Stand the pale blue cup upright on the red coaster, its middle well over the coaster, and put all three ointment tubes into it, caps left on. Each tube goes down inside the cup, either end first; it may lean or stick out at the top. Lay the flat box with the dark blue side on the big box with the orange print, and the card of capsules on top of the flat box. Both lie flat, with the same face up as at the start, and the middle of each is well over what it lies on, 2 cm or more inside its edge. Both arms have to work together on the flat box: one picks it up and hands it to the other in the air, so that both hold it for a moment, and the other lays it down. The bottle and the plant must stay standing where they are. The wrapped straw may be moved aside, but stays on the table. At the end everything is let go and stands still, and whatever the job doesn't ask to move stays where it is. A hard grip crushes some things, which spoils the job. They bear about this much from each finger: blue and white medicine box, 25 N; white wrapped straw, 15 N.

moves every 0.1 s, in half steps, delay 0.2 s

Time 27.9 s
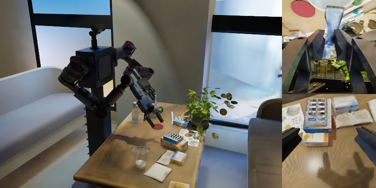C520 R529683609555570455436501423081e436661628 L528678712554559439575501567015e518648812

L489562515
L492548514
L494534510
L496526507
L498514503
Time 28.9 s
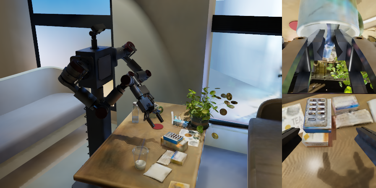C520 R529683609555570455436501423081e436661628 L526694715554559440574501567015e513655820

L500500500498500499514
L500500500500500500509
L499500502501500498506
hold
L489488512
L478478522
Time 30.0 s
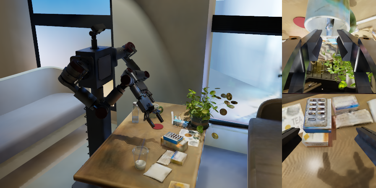C520 R529683609555570455436501423081e436661628 L522686721552559439569513571024e509658825

L548486513462458568500
L557492509463456569500
L567498508468456569500e487508523
L572504502471456568500e493508505
L573510497471454571500
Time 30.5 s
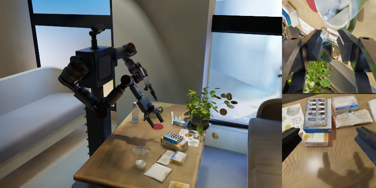C520 R529683609555570455436501423081e436661628 L533682724538564434513567573024e506659835

L575518494474454570500
L577522490477454570500
L571528488481454570500
L568530486483454571500
L559534481485454572500
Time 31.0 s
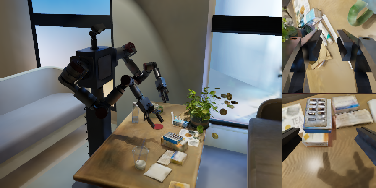C520 R529683609555570455436501423081e436661628 L553688724523569431437564544024e507660833

L554538478487452571500
L543538474491456564500
L531538469495462557500e529474452
L517534466497480533500
L509528468500496509500
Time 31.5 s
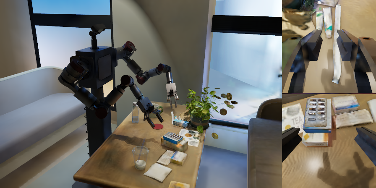C520 R529683609555570455436501423081e436661628 L568699719508571430401510500024e513656820

L499516481
L498506495
hold
hold
hold
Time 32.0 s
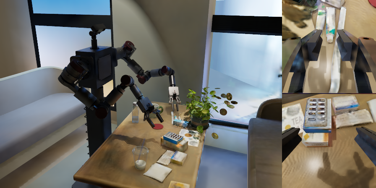C520 R529683609555570455436501423081e436661628 L570703714505570429400500493024e516654814

hold
L504518505501502498493
L509534508501504498493
L509540508500504500487
L507540504500506500489
L503532502502504501494
L501520498
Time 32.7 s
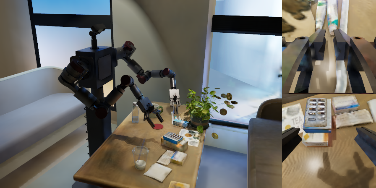C520 R529683609555570455436501423081e436661628 L571710716503571430400502497009e516654814

L500510500
hold
hold
hold
L497506501500500500527
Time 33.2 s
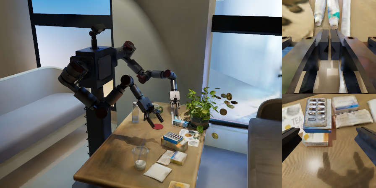C520 R529683609555570455436501423081e436661628 L572714716502571430400501498003e516653813

L496512500500500500527
L488508500500500500516
L484502500
L483504502
L483504502
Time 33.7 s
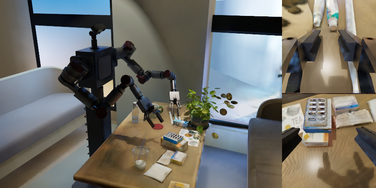C520 R529683609555570455436501423081e436661628 L571714715503570429400502498029e515654813

L497492498
L509484496499500502500
L511490481
L507498467499498502500
L502500464
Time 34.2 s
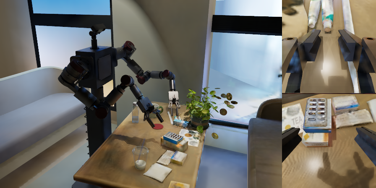C520 R529683609555570455436501423081e436661628 L569713715502571429400501498029e515655813

L500500468
L499498474
L500498479
L501500489
hold
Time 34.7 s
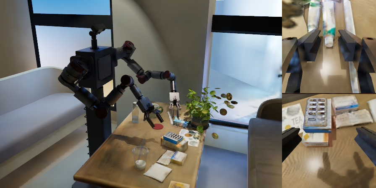C520 R529683609555570455436501423081e436661628 L569713707502570429400500497029e516652807

hold
hold
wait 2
L500500500500500500493
L500500500500500500493
L500502500500500500486
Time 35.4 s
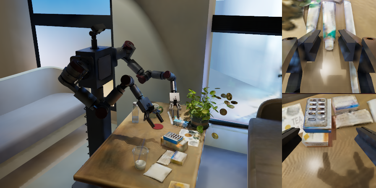C520 R529683609555570455436501423081e436661628 L570713706502570429400499497028e516651806

L500502500500500500487
L499486513500500500489
L499472527500500500489
L495454541502510488490
L493438553503520474493
